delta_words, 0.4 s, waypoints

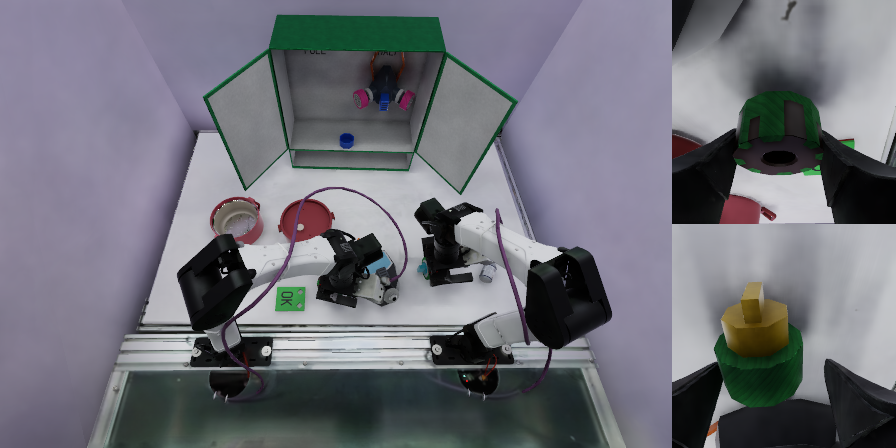R 263 806 312, 27 96 -1, 4 -2 -100, 81. L -21 809 267, 4 100 3, -25 4 -97, 62. Camera 850, 0 87 49, 100 0 0

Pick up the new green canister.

R left 1 down 13 away 7 tipaway 2 ccw 2 L left 9 down 3 near 5 tipnear 1 tipleft 2 close 41
